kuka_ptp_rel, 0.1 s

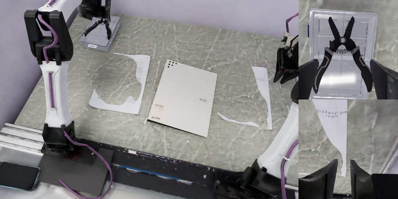R joints -14 136 125 -77 -1 -14, 425 -418 78, 5 1 -100, 0 -100 -1, 23. L joints 8 137 125 -39 5 4, 588 380 100, 63 0 -78, 3 -100 3, 88. Camera -107 -7 717, 46 10 -88, 21 -98 0

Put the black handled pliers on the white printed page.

R: GRIP(23.6)
L: PTP_REL {A1 -0.02, A2 -0.09, A3 -0.17, A4 0.03, A5 0.00, A6 0.00}
L: GRIP(88.5)
